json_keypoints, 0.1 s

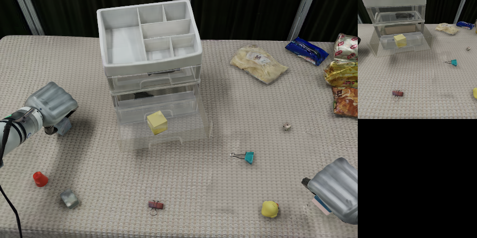R 262 -291 73, 0 1 -100, 76 65 1, 39, tips -24 99 116, -41 132 138, -36 84 80, -50 86 65, -64 81 48. L 454 314 24, 6 12 -99, 90 -44 0, 30, tips -4 96 117, 16 123 145, 18 85 84, 34 85 74, 52 85 66. Camera 2 -1 712, 57 2 -82, 5 -100 1
{"right": {"points": [262.3, -292.0, 193.0, 239.7, -310.3, 72.9, 284.6, -271.6, 73.2], "thumb": [-23.9, 98.8, 116.5], "index": [-40.8, 131.9, 138.2], "middle": [-36.3, 83.5, 79.7], "ring": [-49.7, 85.7, 64.9], "little": [-63.9, 80.7, 48.1]}, "left": {"points": [446.8, 299.0, 142.6, 476.3, 303.0, 23.8, 431.5, 324.7, 23.8], "thumb": [-3.7, 96.2, 117.3], "index": [15.8, 123.0, 145.5], "middle": [18.3, 85.0, 83.7], "ring": [34.1, 85.3, 74.1], "little": [52.0, 84.9, 65.6]}}

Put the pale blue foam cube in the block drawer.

{"right": {"points": [291.2, -243.4, 212.2, 274.8, -257.6, 91.5, 309.2, -220.4, 93.0]}, "left": {"points": [446.6, 299.1, 142.4, 473.2, 304.4, 23.5, 434.1, 323.4, 23.5]}}
